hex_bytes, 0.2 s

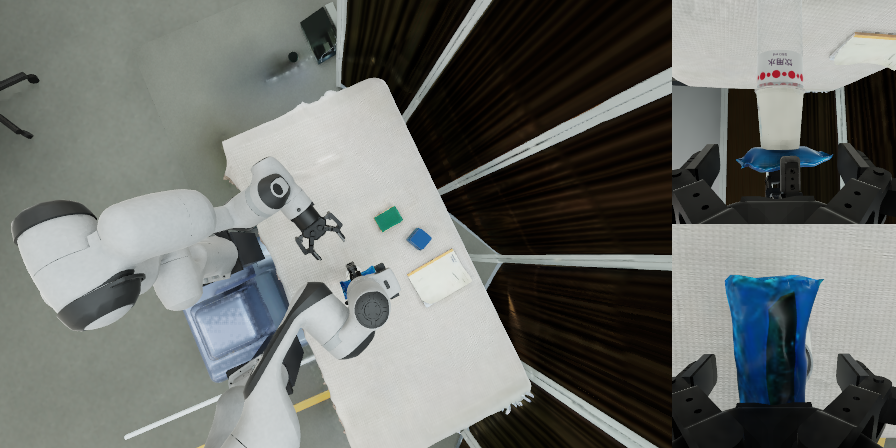R 69 903 -139, 0 100 0, 45 0 -89, 85. L -17 917 -34, 58 34 -74, 78 0 62, 85. Camera 1147, 0 100 5, 100 0 0

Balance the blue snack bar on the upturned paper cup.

800800800800800800000800800800800800800000
